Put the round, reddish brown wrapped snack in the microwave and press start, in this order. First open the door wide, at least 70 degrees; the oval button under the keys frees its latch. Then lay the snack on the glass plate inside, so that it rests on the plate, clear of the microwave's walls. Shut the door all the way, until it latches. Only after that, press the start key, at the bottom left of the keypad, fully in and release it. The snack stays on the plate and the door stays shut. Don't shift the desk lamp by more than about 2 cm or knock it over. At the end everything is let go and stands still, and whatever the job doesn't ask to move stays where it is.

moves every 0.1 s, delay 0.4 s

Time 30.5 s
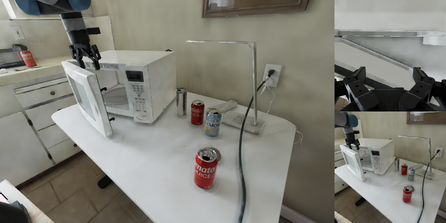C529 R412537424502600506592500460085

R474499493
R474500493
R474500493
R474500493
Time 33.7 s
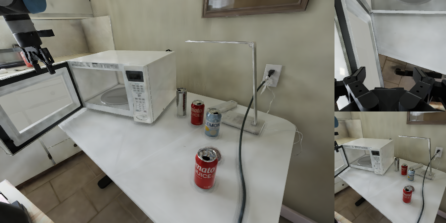C529 R368536415502600506592500460085

R505487500
R503491500
R502494500
R501496500
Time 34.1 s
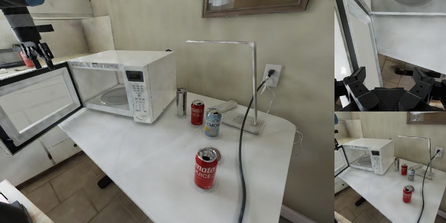C529 R369532415502600506592500460085

R501497500
R501498500
hold
hold
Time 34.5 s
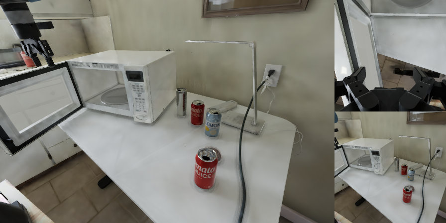C529 R370530415502600506592500460085

hold
hold
hold
R508504501501503499500
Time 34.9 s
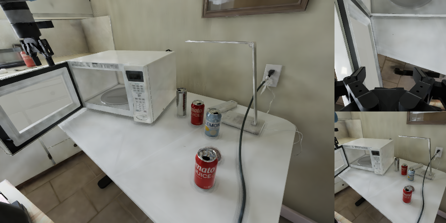C529 R370529415502600506592500460085

R533512505502511496500
R569525507504523493500
R611539505506536489500
R598535503505532490500
R626543493507542488500
R596533491505532491500
R623540477507542488500
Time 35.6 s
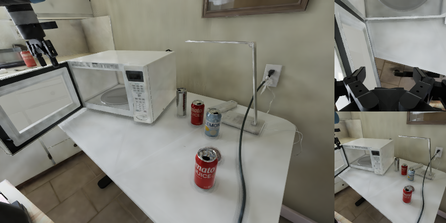C529 R377531416505600507588499453085

R594531478505533490500
R619538461507543487500
R591529466505534490500
R611535447507543487500
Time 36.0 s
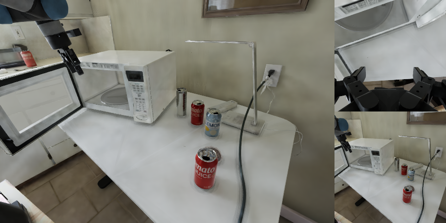C529 R404540416517598509569495428085

R618536430508548484500
R595530440506539487500
R593529430507541486500
R579525431506537487500
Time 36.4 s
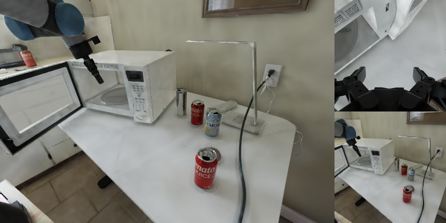C529 R430548409529596507543494410085

R563520439505531489500
R543514455503522492500
R525509471502514495500
R513505484501507498500
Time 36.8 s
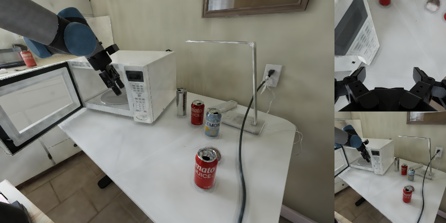C529 R455555394541591500509496400085

R506504491500504499500
R502503495
R500502497
R500502498
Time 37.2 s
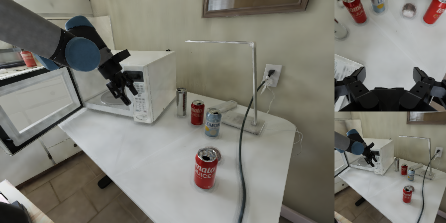C529 R467559383547588494488500401085

hold
hold
hold
hold
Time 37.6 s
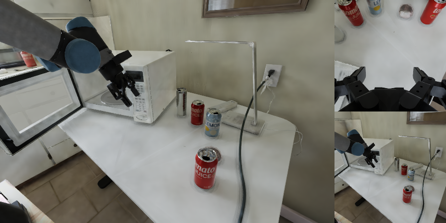C529 R468559381547588493485500401085

R510504499500504500500
R538514491498516498500
R575529479496532495500
R610546464494547491500
R596540467495541491500
R606550456494546489500
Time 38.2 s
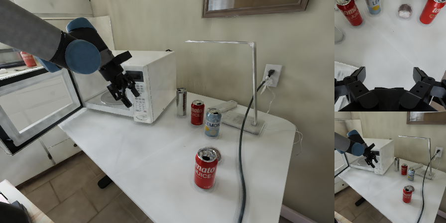C529 R469560381547588492484500401085

R600552450494544488500
R586548453494538489500
R563535464496528491500
R539522477497517494500
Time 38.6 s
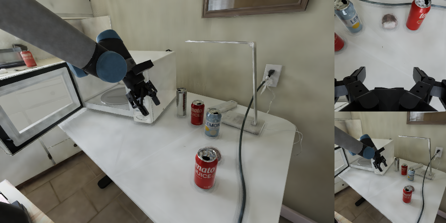C529 R489568374547585474455498411085

R521511488499509497500
R511505495499504498500
R506502498
R504500500
